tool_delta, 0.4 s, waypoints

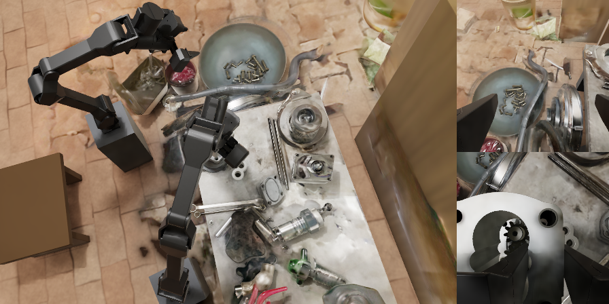R -18 1049 349, 22 93 30, 74 4 -67, 21. L -116 993 636, 73 60 33, 42 0 -91, 86. Camera 1295, 0 96 28, 100 0 0

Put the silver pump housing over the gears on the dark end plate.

R498498510497498500479
